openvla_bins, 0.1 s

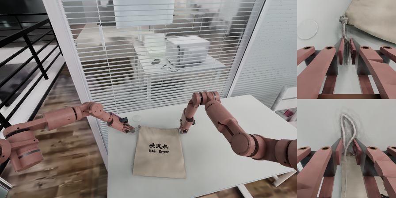R 207 194 882, 0 59 81, 1 81 -59, 20. L -102 193 886, 56 46 69, 31 66 -69, 12. Base. Camera 716, 0 -79 -61

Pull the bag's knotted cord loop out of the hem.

131 127 128 128 123 124 0 126 128 126 128 130 130 0 128 128 128
